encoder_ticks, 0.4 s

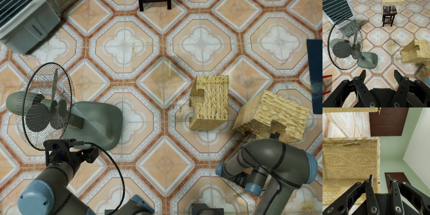R joints -114 -158 -128 106 86 -90, 439 -585 405, 89 -45 1, -1 1 100, 48. L joints -45 -54 -109 -86 73 39, 371 284 781, 48 1 -88, 3 -100 0, 87. Camera 310 -18 1588, 24 2 -97, -2 -100 -2
748,251,588,3254,3026,1023,48,1532,1437,806,1071,2873,2497,87

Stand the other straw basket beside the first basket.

741,267,639,3187,3033,1023,44,1532,1437,804,1071,2874,2497,87
